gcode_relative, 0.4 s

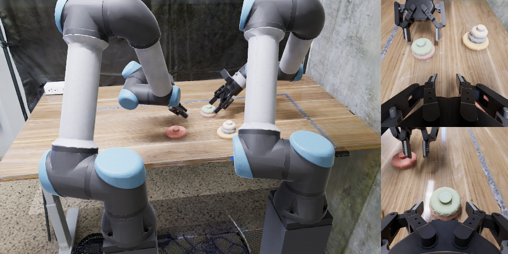R 629 -118 36, 0 71 -71, 100 0 0, 85. L 554 26 63, 0 -71 -71, -100 0 0, 37. Camera -651 167 713, 85 -12 -51, -15 -99 -1

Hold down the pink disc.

T1 G91 G1 X0.0 Y0.0 Z0.0 A0.0 B0.0 C0.0 S84.7
T2 G91 G1 X34.5 Y-56.0 Z5.1 A0.0 B0.0 C0.0 S36.8
